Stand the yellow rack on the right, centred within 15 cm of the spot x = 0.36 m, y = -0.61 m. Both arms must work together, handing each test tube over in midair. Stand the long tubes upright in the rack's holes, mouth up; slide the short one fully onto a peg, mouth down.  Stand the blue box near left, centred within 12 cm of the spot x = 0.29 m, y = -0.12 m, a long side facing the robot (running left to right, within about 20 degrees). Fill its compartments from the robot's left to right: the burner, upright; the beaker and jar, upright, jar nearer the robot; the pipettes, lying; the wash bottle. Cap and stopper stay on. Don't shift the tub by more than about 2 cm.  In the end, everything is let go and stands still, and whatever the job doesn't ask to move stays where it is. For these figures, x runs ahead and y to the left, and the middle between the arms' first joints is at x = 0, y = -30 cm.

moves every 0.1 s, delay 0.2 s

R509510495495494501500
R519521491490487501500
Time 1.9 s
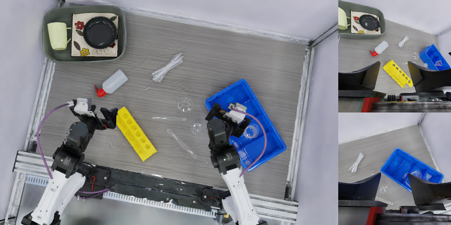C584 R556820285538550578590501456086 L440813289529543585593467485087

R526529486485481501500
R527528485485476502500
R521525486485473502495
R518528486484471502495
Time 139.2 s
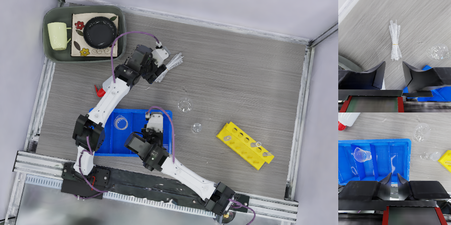C584 R485841263504582557600499495016 L486855334550579536561497421052

R530492485495495500500 L529519516501496504500
R531491484495495500500 L518515507500497504500
R534494481494494499500 L506508504500497503500
R543496478493494497500 L502502506502497502500
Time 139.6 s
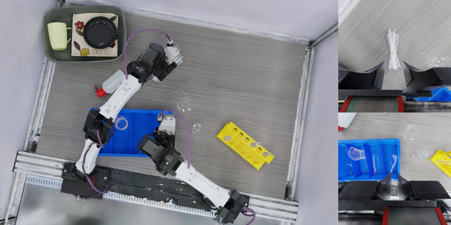C584 R496835261503581558600500495016 L496861337548580536562498422052

R534495481494494498500 L502500509503497501500
R534493481494494498500 L502500509503498501500
R534496479493493498500 L503501508
R542498477492493497500 L502503505
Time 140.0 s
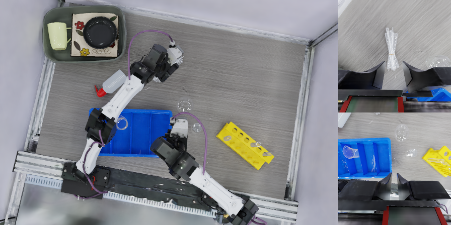C584 R507831258502581558600500495016 L497862337546581536563499423052

R533498479493493498500 L501505501
R532496479494493498500 L501503500
R532497479493492498500
R540499477492492497500
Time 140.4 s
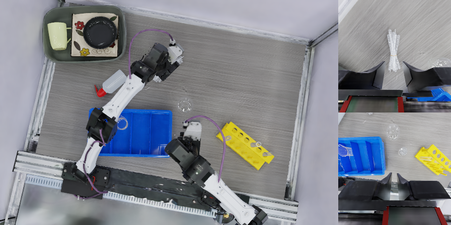C584 R517828255503582558600500495016 L497862338545581538564500423052

R530500480492492498500
R529498479492491498500
R529499479492490498500
R536498478492490498500
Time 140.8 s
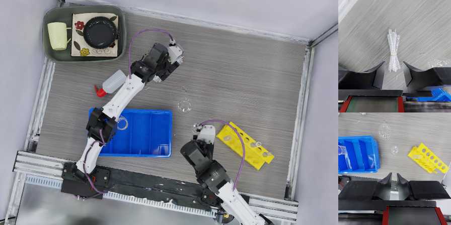C584 R529824252503582558600500496016 L497862338544581538564500424052

R540495477493491500500
R539493476494491500500
R534495478494490500500
R520499483493489500500
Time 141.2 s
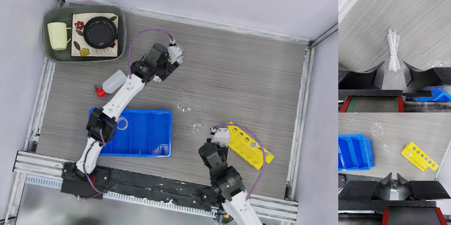C584 R542820248504582557600499495016 L497862339544581538564500424052

R514499486494489501500
R510497489495490502500
R510494491497492503500
R509492492499493503500
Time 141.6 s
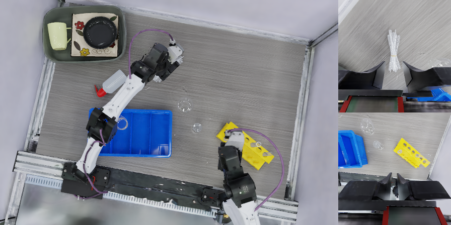C584 R552819245505584554600497495016 L497862339545581538564501424052

R504492493500492503500
R501494494500492503500
R500495496499492504500
R499495497500493504500
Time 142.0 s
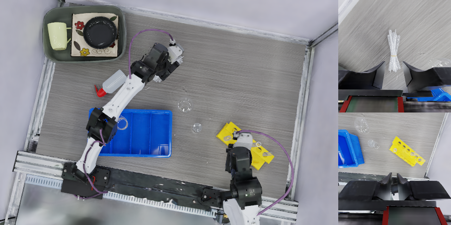C584 R558817243507584554600496493016 L497862339545581538564501424052

R499494498500493504500
R498494498500493504500
R496495498500493504500
R494496499500493503500
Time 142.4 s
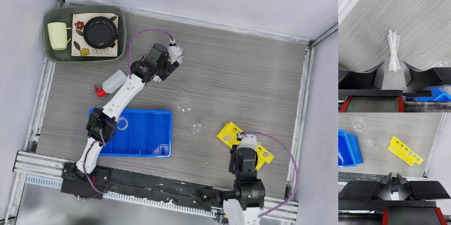C584 R561816242507584553600497492016 L497862339545581538564501424052

R491497499500492503500
R491497500500492504500
R491497500500493504500
R491497500500493504500
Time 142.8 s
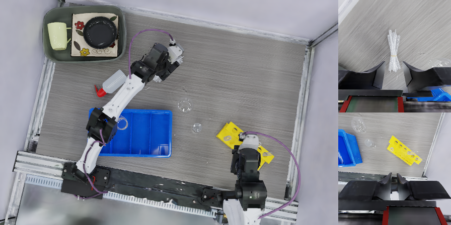C584 R563816242507584553600496492016 L497862339545581538564501424052

R491498500500494503500
R493499500500496503500
R496500500
hold
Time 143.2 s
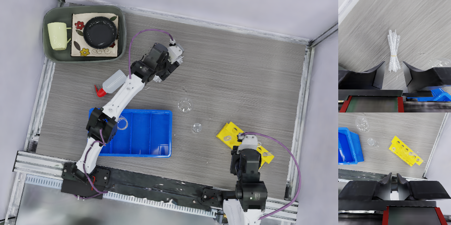C584 R561815241503584554600499497016 L497862339545581538564501424052

hold
hold
hold
hold
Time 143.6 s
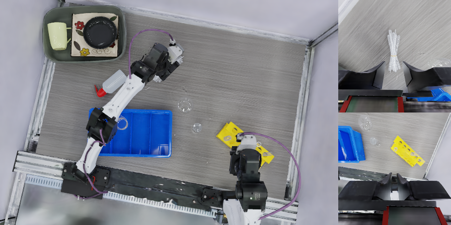C584 R560815241500584554600501499016 L497862339545581538564500423052

L504509504501499499500
L508517508502499498500
L509527508
L507534505499499500500
L505535501
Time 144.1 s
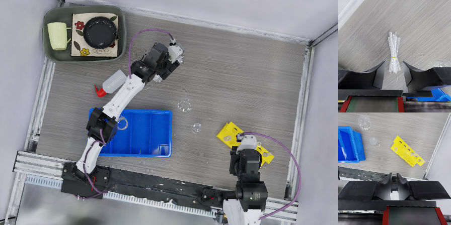C584 R560815241500584554600501499016 L498862340546579540565501424052

L504529500
L504519500
L504515500499500501500
L503514501
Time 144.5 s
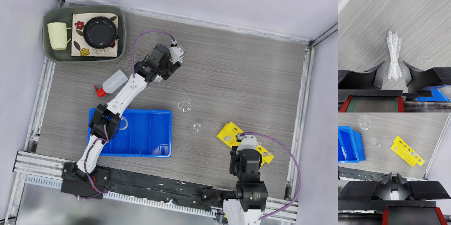C584 R560815241500584554600501499016 L499871341546580539565500424052

L503515500
L503513501
L504509502
L505507503
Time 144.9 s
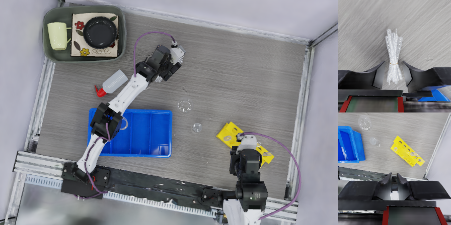C584 R560815241500584554600501499016 L500876341545581537565500424052

L504507502
L503507501
L502505500
L502504500
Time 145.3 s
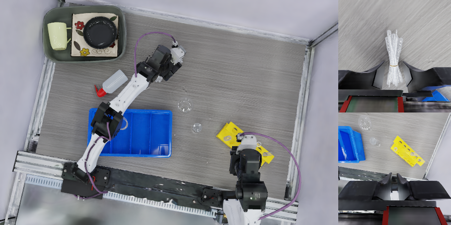C584 R560815241500584554600501499016 L500877341545581538565500424052

L502503500
L502503500
L501503500
L501503500
hold
